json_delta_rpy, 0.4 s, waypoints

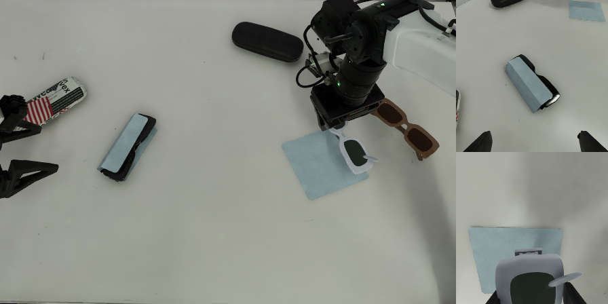R 382 -197 85, 2 1 -100, 40 -92 0, 46. L 298 296 137, 41 -71 -58, -86 -50 1, 77. Camera 2 -2 712, 45 0 -89, 0 -100 0

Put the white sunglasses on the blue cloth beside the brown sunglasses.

{"right": {"position": {"x": -3.6, "y": -7.5, "z": 0.1}, "rotation": {"roll": -0.7, "pitch": 1.9, "yaw": -0.9}, "grip": 0.43}}
